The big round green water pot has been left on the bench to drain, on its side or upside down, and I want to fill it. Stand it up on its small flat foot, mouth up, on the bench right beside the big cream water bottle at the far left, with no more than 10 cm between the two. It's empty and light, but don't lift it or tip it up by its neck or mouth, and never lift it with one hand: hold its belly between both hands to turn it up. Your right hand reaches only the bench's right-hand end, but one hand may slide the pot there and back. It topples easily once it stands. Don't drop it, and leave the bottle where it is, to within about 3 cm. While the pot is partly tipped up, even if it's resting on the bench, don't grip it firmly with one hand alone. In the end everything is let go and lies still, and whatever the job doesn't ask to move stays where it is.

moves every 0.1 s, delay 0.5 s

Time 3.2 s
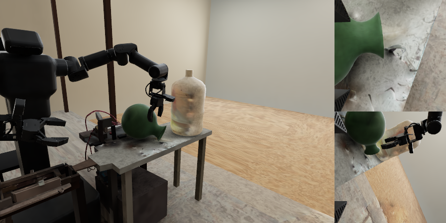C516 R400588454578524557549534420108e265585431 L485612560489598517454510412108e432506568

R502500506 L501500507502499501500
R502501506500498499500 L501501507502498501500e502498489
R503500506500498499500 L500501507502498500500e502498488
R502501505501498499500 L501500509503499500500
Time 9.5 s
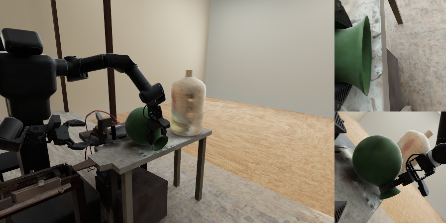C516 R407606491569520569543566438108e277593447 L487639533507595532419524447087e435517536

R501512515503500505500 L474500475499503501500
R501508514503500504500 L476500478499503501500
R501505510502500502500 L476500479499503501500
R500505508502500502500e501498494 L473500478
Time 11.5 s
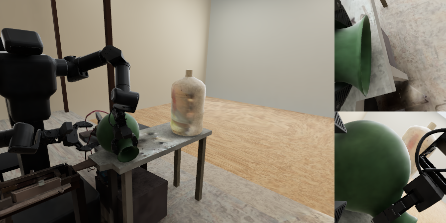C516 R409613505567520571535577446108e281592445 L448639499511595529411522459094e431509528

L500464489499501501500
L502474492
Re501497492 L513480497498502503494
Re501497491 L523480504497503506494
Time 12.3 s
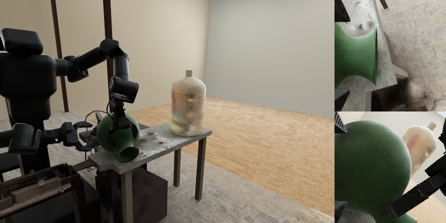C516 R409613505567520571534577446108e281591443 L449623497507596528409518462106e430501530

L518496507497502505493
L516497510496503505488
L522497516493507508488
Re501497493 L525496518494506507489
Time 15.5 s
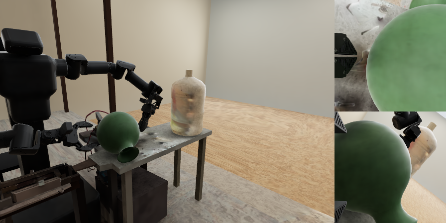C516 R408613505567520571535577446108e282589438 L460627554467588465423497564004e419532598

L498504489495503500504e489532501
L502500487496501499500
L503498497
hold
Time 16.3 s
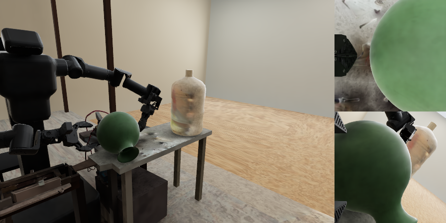C516 R408613505567520571535577446108e282589436 L458628557466587463428501569000e413544601

hold
R502500502 L498500499
R505501505 L497500497
R509501509 L494500493
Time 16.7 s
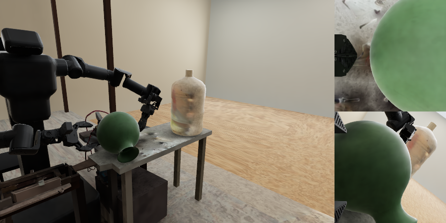C516 R409613505567520571534577446108e283589437 L458628557466587464427500569000e413544601

R511502511 L492500492500499500500
R509501509500499500500 L494499494
R508501508 L495498495
R507500507 L495499494
R506500507 L495500495
R505500505e508498497 L497499495
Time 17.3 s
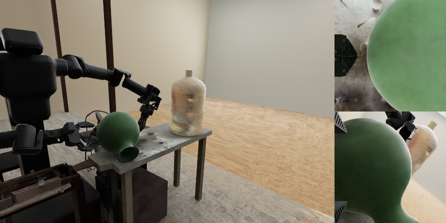C516 R412614508567520571534577446108e285589438 L456628555466587464427500568000e411544603

R503500505500499500488e507497496 L497499495
R501501504500499500488 L496499495
R501500503500499500490 L497500497
R500500503500499500487 L497499496
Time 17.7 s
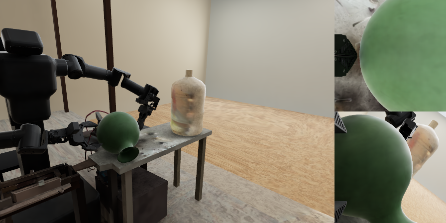C516 R414615510567520572534577446108e288590439 L454628553466587464427500568000e409544604

R499500504500500500489 L496498494
R498500504500500500488 L496498493
R498501504500500500489e501498496 L496497492
R499501504500499500490e502498495 L496497492
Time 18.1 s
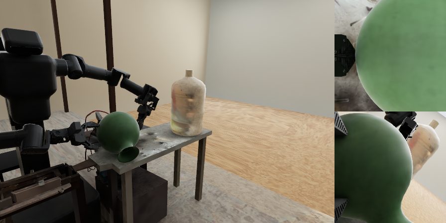C516 R415615511566520572535577446099e290589439 L453628553466587464426499568000e408545605

R498502505499499500490 L496497492
R498502505 L496497492
R498502506 L496497492
R498502506 L496497492
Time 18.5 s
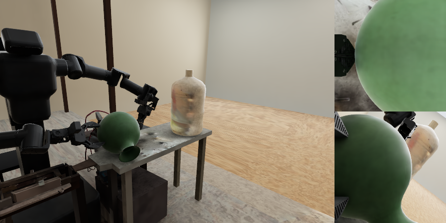C516 R415614510567519572535577446096e290589438 L453628553467588465426499567000e408545605

R498502506 L496497492
R498502506 L496497492
R498502506 L496497492
R498499506 L496494492
R498496506 L496492492
R498490506 L495486492
R499483505501499500492 L495482491497501500500
R499481504501499499492 L496480489497502500500
R499481505500499499493 L496481489497502500500
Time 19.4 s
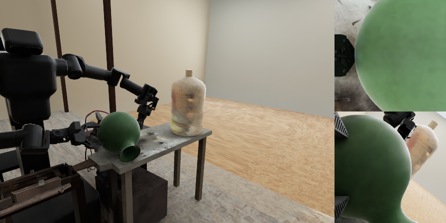C516 R415614510567520572535577446095e290588437 L453628553467588465426499567000e407545606

R499485506 L496486490497502500500
R499489506 L496490491496502500500e502492501
R499493506 L496493491497502501500e504492500
R499495506e502498497 L496494492497502501500
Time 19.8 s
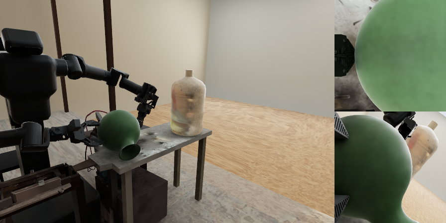C516 R415610510567521572534577446093e290588436 L453623554467588465425498566000e406545607

R499495506e502498497 L496495491497502501500
R499496507 L496495491497502501500
R499496507 L497495491497502500500
R499496507 L497494491497502500500
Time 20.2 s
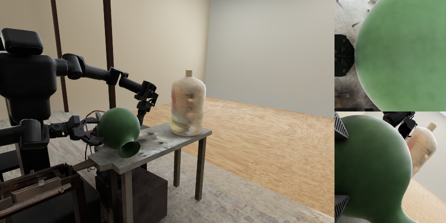C516 R415607510567521571534577446093e290587435 L453622554467588465425499566000e405544608

R499496507 L497494491497502500500
R499496507 L497495491497502500500
R499496507 L496495491497502500500
R499496507 L496495491497502500500
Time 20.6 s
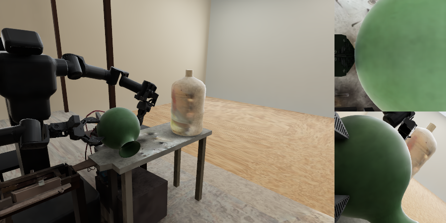C516 R415607510567521571534577446093e291587435 L453622554467588465425498566000e406543608

R499496506 L497495491497502500500
R499496506 L497495491497502501500
R499496506 L497495491497502501500
R499496506 L497495491497502500500
R499496506 L497495491497502500500
R499496506 L497495491497502500500
R499496506 L497495491
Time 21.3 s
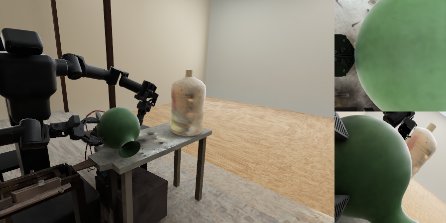C516 R415607510567521571534577446093e291587435 L453622554467588465425498566000e405543608

R499496506500499499490 L497495490
R499495506497498495490 L497494490
R498494506495497492490 L497493491
R498494507492496489492 L496493490497502500500
R497494507489494487493 L496493490497502500500
R497495507488494486492 L496494491498502501500
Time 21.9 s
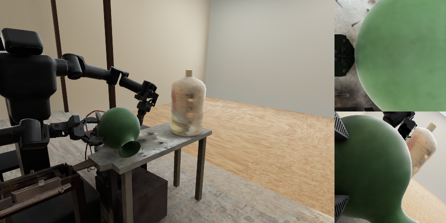C516 R415607510567521571535575445092e290587434 L453622554467588465425499566000e406543608

R497495507488494485490 L496495491498502501500e503494500
R496495507488494485490 L496495491497502501500
R496495508488494485490 L495495492497502500500
R496495508488494485490 L496495492497501500500
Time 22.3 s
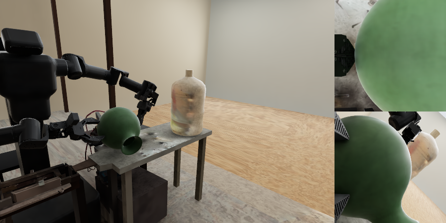C516 R415607509567521571547563438090e290586432 L453621553467588465425499566000e406543608

R496496508488493486490 L497495491497501500500
R497496508488493486490 L497495491497502501500
R497497508488494486490 L497495491497502501500
R496498508488494486490 L497494491497501500500
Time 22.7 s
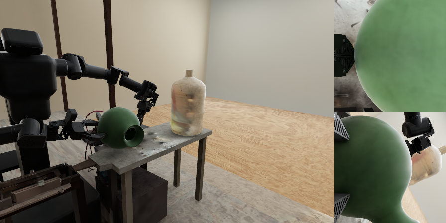C516 R415606509567521571563535431087e291584429 L453621553467588465425499566000e406542608

R496497507488494486490 L497493490497501500500
R496498507491495490490 L497493490497502500500e503494500
R497499507493496493490 L497494491497502500500e504494499
R497499507496497496490 L497494491497502501500
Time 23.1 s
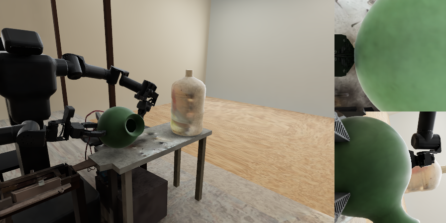C516 R414605509566521572572511431085e291582427 L453621554467588465425498567000e406542608

R497499507 L497494491497502501500
R497499507 L497494490497502500500
R497499508 L497494490497502500500
R497499508 L497494490497502500500
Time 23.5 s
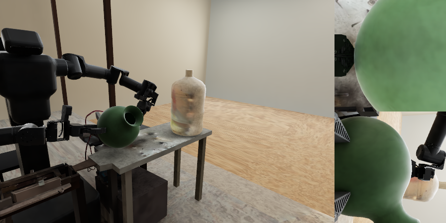C516 R414605509566521572575490435084e292581425 L453621554467588465425499566000e406541608

R497499508 L497495490497502500500
R497499508 L497495490497502500500
R497498508 L497494490497502500500
R497498508 L497494490497502500500
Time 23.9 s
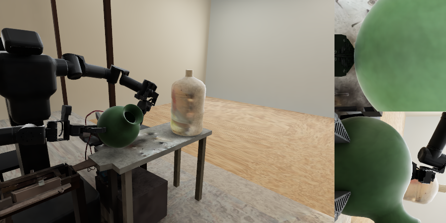C516 R414605509566522572575488435082e292581425 L453621554467588465425498566000e406540608

R497498508 L496495490497502500500
R497498508 L496495490497502501500
R497498508 L497494490497501501500
R497498508 L497494490497501500500
R497498508 L497494490497502500500
R497498508 L497494490497502500500
R497498508 L497494490497502500500
R497498508 L496495490497502500500
R497498508501498500504 L496495490497502501500
R497498508 L497495490497502501500
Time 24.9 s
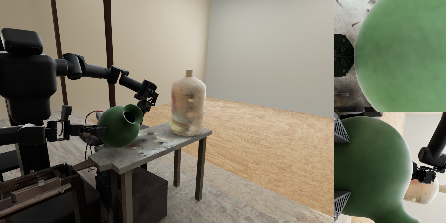C516 R414605509566522572575488435082e292581425 L453621554467588465425498566000e406540608

R497498508501498500490 L497494490497502500500
R497497508 L497494490496501500500
R498497508501499500504 L497494489496501500500
R498497508 L497494489497502500500
R498497508 L497494489497502500500
R497497508 L497494489497502500500
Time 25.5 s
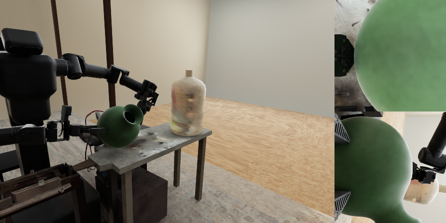C516 R414605509565522572575488435082e292581425 L453621554467588466425498567000e406540608

R497497508 L497494489497502501500
R497497508500498499500 L497494489497502501500
R497497508 L496494490496502500500
R498498508497497496500 L497496490496502500500
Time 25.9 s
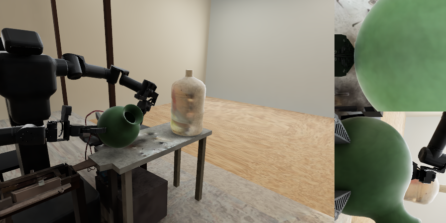C516 R414605509566522572575488435081e292581424 L453621554467588465425498566000e406540608

R498500507495496493500 L498497489497502500500
R499500504492495489490 L499497487497502501500
R501500503489494487490 L501496486497501501500
R503500501488494486490 L503496485497501500500
R504499500488494486492 L504495483497501500500
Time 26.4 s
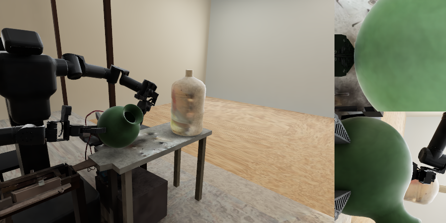C516 R414605509565522572576485436081e293580424 L453621554467588465425498566000e407540608

R505499499488494485492 L505495482497502500500
R506498499487494485493 L506495482497502500500
R506499499487494486492 L505495482497501500500
R505498499488494486490 L505495482496501500500
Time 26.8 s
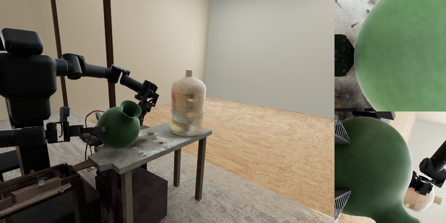C516 R415606507565522573575463445078e295579423 L454622552467588466425498566000e409539606

R503498502493496492490 L502494485496501501500e509492492
R502500504494496492490 L501496487497502501500
R501501506492495490495 L500499487497502500500
R502501505493496491500 L500499487497501500500
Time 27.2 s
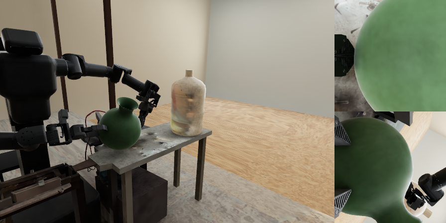C516 R418607503564523573566436462075e299576421 L457622549467588466425498567000e413537603

R501502506494496492500 L499499488497501501500
R500502506494496492500 L499499488497502501500
R500502507493496492500 L498500489497502501500
R500502507495496494500 L498499490
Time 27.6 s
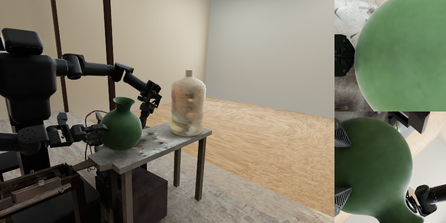C516 R419608501564523573559424472070e302574420 L459623547467588465425499567000e416534600

R499501508497497496500 L497498490
R499499508498498497500 L498496490
R499498508 L497495490
R499497508 L498495490
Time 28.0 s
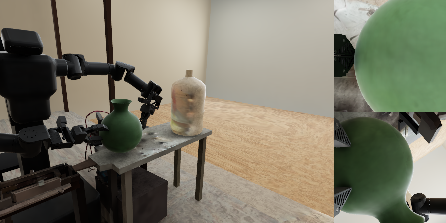C516 R420609500564523573551416482070e304573420 L460625546467588465426498567000e419533598

R498498508 L498495490
R498498509 L498494490
R498497508 L497494490
R498497508 L497494490
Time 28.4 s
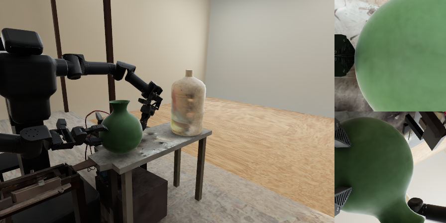C516 R420610500564523573549414485070e305572420 L460626546467588465426498567000e420532597

R498497508 L498494489
R499497508 L499494489497501500500
R499497508 L499494489
R498499508502499500500 L499495489498501499500
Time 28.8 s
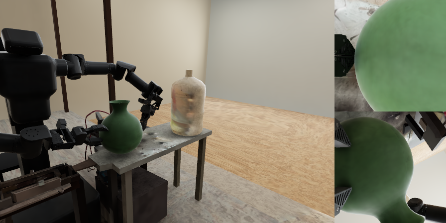C516 R420610500564523573549414485070e305572420 L460626546466587465426498567000e420532597

R498502508503499500500 L499496489
R498506507505499500500 L499497490499502498500
R498509507507500501500 L499499491500502498500
R498509506505500501500 L499500490
R498508507504499500500 L499501490498501499500
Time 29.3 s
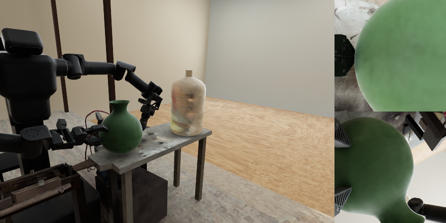C516 R420610500564523573549414485070e305573421 L460626546467588466425498566000e419532597

R498508508 L497501493e500500500
R497508509 L495501495
R496506509499499500508 L497500496
R495505509499499501508 L499498497
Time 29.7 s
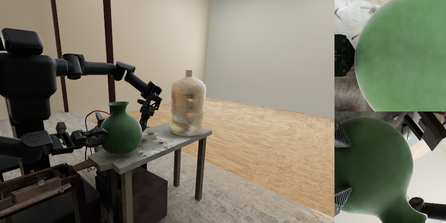C516 R420614499564519574550416479069e307574423 L460627545469589467426499567000e419533598

R491505505499498501522 L503495500
R489503499500498501517 L506493504
R484500487500499500524 L507483509500500499500
R479499478500500500517 L506472510499500498500
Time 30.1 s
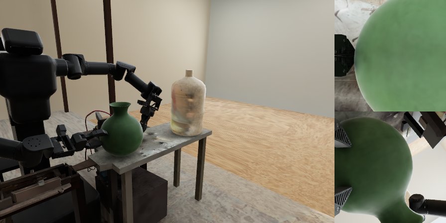C516 R420615499565517574548416477071e307575424 L461628545470590467426499567000e420532597

R478497473500500500513 L506461498495499497500
R479494473500500500507 L504458494495500496500e481505518
R480493473 L501459494495500496500e484500515
R488495483 L500475498
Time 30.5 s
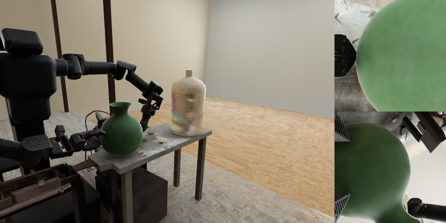C516 R415616497563518575550416478097e303574421 L461624549468589468427498568000e418533598

R489494483 L499477500499500498500
R485489479 L497469500498500498500
R483489471499501500500 L498461498496500497500
R489491481 L500473497498500497500
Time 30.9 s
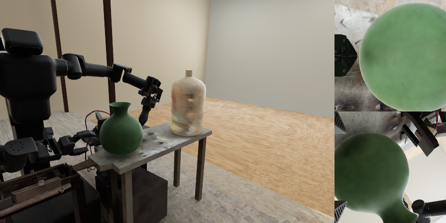C516 R407615486564518575550416478107e296572415 L462609548472589463426505568000e411537605

R490480478499503502500 L497466494497500497514e492491508
R489466470498505503500 L492453492496501496507e488488511
R491456462496507503500 L485450485496501495515
R493452464496507504500 L478454477495500494511
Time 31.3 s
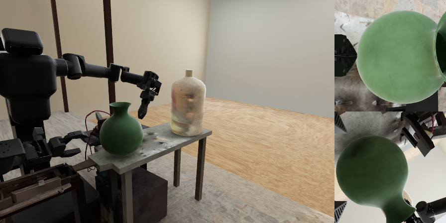C516 R401612477564519575550416478107e288568410 L461598549474588461426508567000e406536609

R493450466496507503500 L472459469495501494527
R493450465495507503500 L470462466495501494521e485488510
R494457471496505503500 L472474468496502495535e489483509
R495464476496504502500e480482496 L473488476500501497526
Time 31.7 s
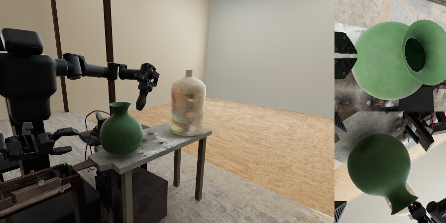C516 R398602466568524569553418477107e279561404 L458583546478588457427514566008e402535612

R496469479497504502500e482485498 L474492476500501498518
R497479488499503501500 L482494483500501499507
R498486492498502501500 L482498484500501499524e499491502
R498487492498502501500 L478499478501501499523e499489501
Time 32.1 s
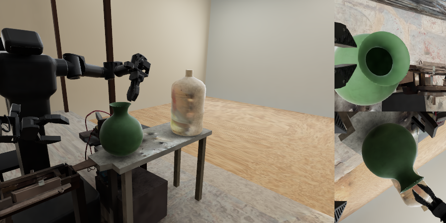C516 R395582451573532560555420476107e266549399 L446568532485586452428524565044e396533616

R498483489498502501500 L472500475502501499518
R498489494 L480500482501501499507
R500493498 L480501483501502498522
R500498501 L477502478501501498521
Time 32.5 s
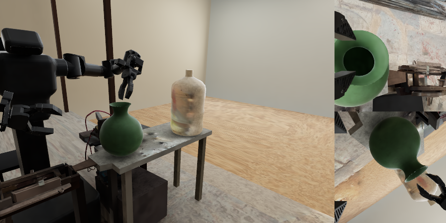C516 R394575445575535556556421475107e261543398 L438566524486586452428525565066e395530617

R500498500 L471502474502502499516
L480501484501501499507
L482508485503502498510e510491495
L480515482505501497509e517488490
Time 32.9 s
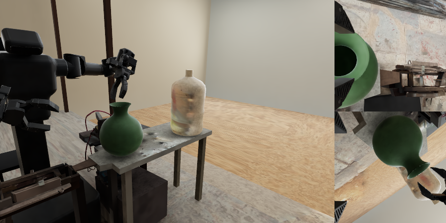C516 R393571443575537555557422475107e259541397 L429567516488588453429525566087e396528617

L474518480506502498507
L475521482507502497500
L478525484508503496500
L478527485508504497500
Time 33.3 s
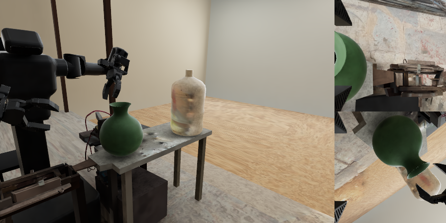C516 R393571443575537555557422475107e259541397 L423568510489589455430525567100e401527614

L484519490505502498500
L486521493506502498500
L486528492508502497500
L483531491508503498500
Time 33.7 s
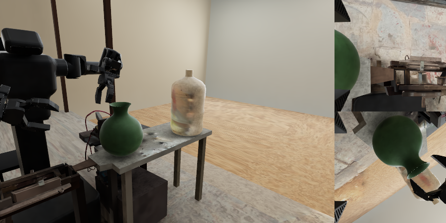C516 R393571442575537555557422475107e259541397 L414577502493593464432522570108e410524607

L488533498508503498500
L494536503509503497500
L494533505509503498500
L494533507509503499500
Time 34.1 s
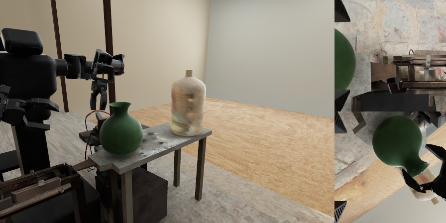C516 R393571442575537555557422475107e259541397 L409586498497596473434518573108e421525595

L498535508509503498500e507517480
L497534508508502499500e505516482
L495532509508502500500
L499526506507502498500
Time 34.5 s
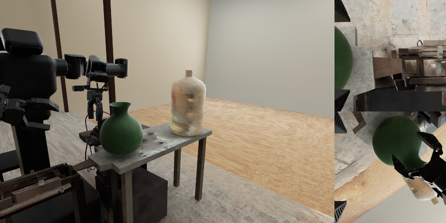C516 R393571442575537555557422475107e259541397 L406600497501599485439513578108e429529581

L499522506506501499500
L500517504504501499500
L501514503503501499500
L499512503503501499500
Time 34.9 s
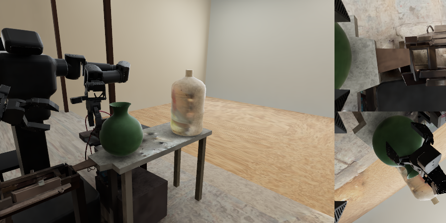C516 R393571442575537555557422475107e259541397 L406613500504600495441506581108e432533574

L500510502
L499508502502501500500
L500507502
L499506501502501500500
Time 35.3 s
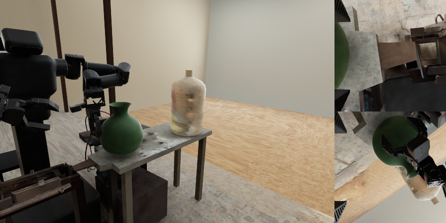C516 R393571442575537555557422475107e259541397 L406619501506600500443503582108e433535569

L500506501
L500506501502500499500
L500504501
L499502501
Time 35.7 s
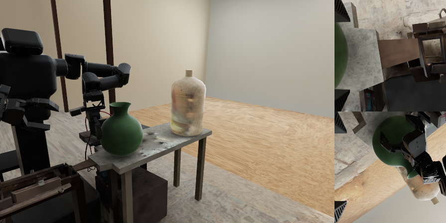C516 R393571442575537555557422475107e259541397 L406622502506600503443501582108e433536567

hold
hold
L502500501
L505500501
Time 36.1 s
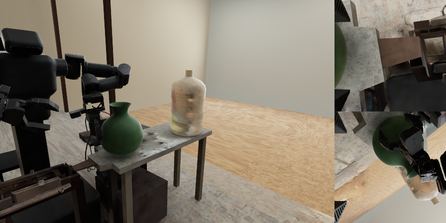C516 R393571442575537555557422475107e259541397 L406624502507600505443500582108e434537565

L510499503
L514499505
L518499510
L519499513
L523500517500498500500
